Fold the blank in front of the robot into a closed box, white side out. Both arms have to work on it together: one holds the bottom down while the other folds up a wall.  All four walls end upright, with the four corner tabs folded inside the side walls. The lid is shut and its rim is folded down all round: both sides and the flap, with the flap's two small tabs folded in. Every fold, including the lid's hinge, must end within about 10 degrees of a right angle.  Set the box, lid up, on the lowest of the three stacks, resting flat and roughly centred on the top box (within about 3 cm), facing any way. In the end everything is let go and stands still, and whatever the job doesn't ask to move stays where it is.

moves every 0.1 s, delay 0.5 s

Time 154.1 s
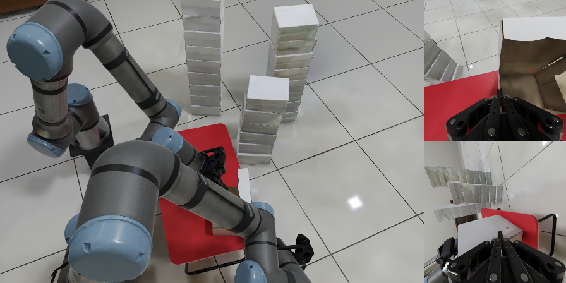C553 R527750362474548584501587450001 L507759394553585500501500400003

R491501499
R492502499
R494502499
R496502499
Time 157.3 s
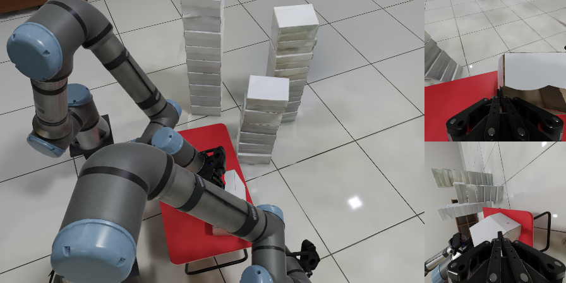C553 R529744355474548584501587450001 L507759394553585500501500400003

hold
hold
hold
hold
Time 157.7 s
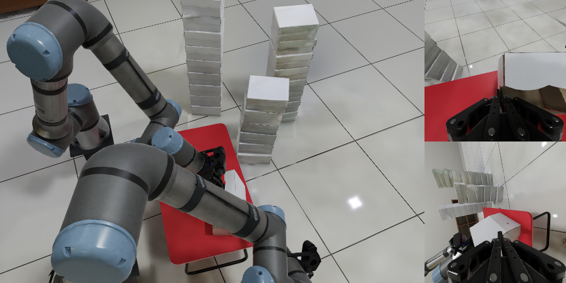C553 R529744355474548584501587450001 L507759394553585500501500400003

hold
R501498495500500500522 L500498500
R503495490500500500522 L500496500
R504493485500500500522 L500494500
R506491482500500500540 L500492500
R506490480500500500529 L501491500
R507490480500500500521 L501491500
R506491482500500500540 L501487502
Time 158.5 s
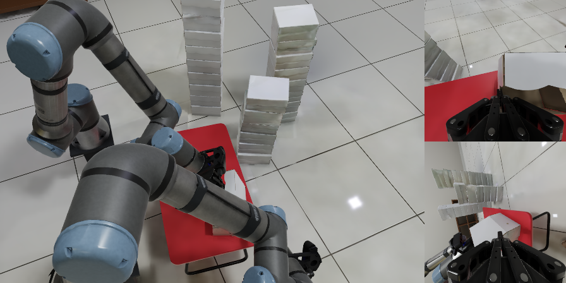C553 R530744355474548584501587450001 L507759394553585500501500400003

R505492485500500500529 L502483505
R504494488500500500522 L503480507
R503495490500500500522 L503478509
R503495491500500500507 L503477509
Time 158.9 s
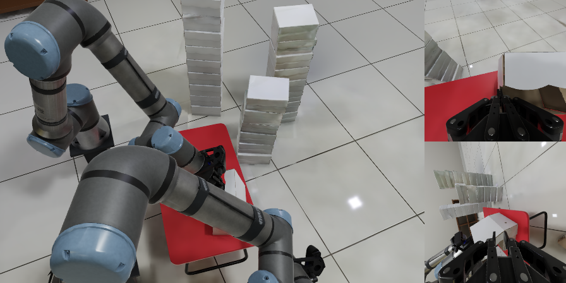C553 R531742351474548584501587450030 L507758394553585500501500400003

R503495491 L503476510
R503496492 L503476510
R502496493 L503479509
R502497493500500500522 L503480508
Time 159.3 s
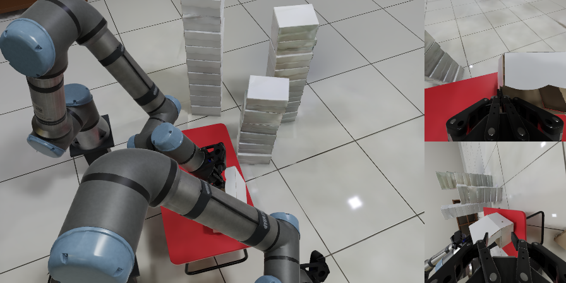C553 R532740347474548584501587450062 L508754395553585500501500400003

R502497494500500500522 L503482508500499500498
R502497494500500500522 L503483508
R502497494500500500522 L503484507500498500498
R502497495500500500507 L502485507
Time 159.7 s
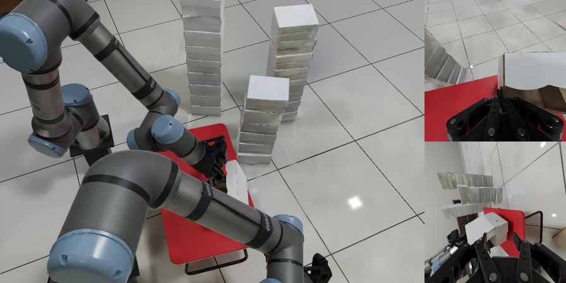C553 R533739345474548584501587450066 L508749397553585500501500400003

R501497495 L502486506500497500498
R501498496 L502488506
R501498496 L502489506
R501498497 L502490505
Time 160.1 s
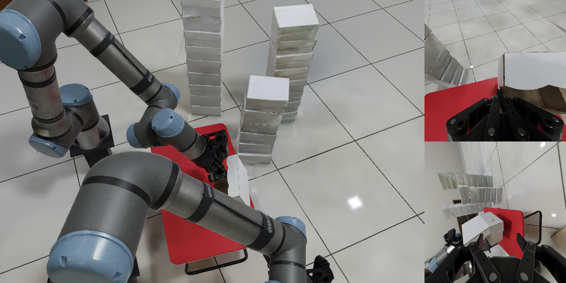C553 R533738343474548584501587450084 L509745399553585501502500400003

R501499497 L502491505500498500498
R501499498 L502491504
R501499498 L501492504
R501499498 L501492504
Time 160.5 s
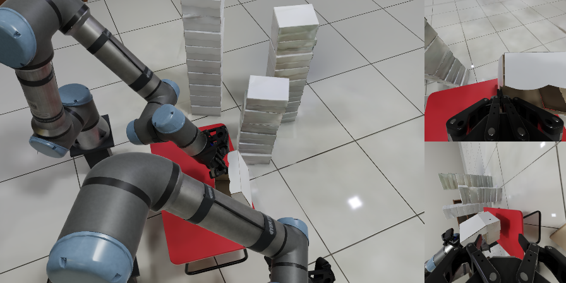C553 R534738342474548584500587450087 L509742400553585502504500400003

R501499498 L501493503500498499498
R501499498 L501494503
R500499498 L501494503
R500499498 L501495502
